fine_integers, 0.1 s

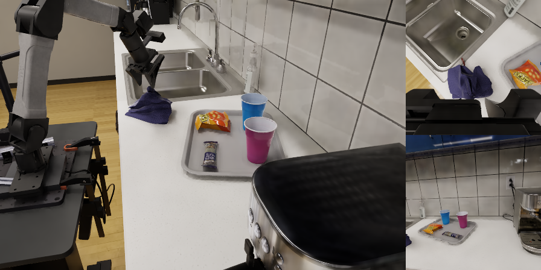R 334 308 136, 37 34 -87, 68 -74 0, 59. Camera 269 -740 524, 22 84 -50, 97 -26 0
33358,30751,13614,-26673,-10411,-7165,5907

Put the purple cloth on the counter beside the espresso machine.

34667,32118,9079,-26826,-10452,-6789,5891
